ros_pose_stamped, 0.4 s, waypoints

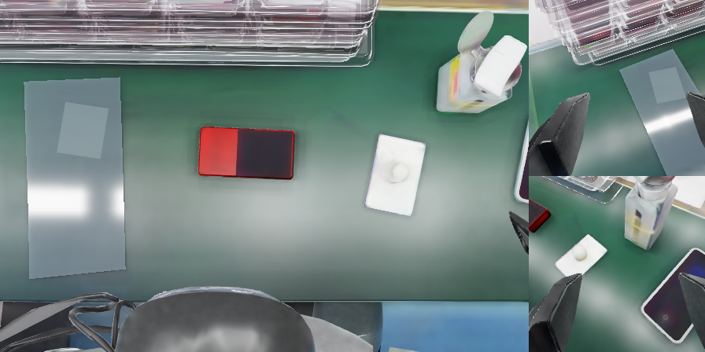R 159 -294 158, 67 44 -60, 51 -86 -6, 70. L 201 296 170, 69 -24 -68, -33 -94 0, 67. Camera 147 -7 855, 5 -1 -100, 0 -100 1
right_pose: {position: {x: 0.1587, y: -0.2942, z: 0.1579}, orientation: {x: -0.866, y: -0.225, z: -0.424, w: 0.143}}
right_gripper: {position: 0.0703}
left_pose: {position: {x: 0.2013, y: 0.2957, z: 0.1696}, orientation: {x: 0.905, y: -0.152, z: 0.391, w: 0.066}}
left_gripper: {position: 0.0672}

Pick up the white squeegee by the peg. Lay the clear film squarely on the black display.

right_pose: {position: {x: 0.1899, y: -0.1884, z: 0.0672}, orientation: {x: -0.806, y: -0.441, z: -0.339, w: 0.200}}
left_pose: {position: {x: 0.2348, y: 0.2192, z: 0.0591}, orientation: {x: 0.954, y: -0.087, z: 0.285, w: 0.026}}
left_gripper: {position: 0.0659}
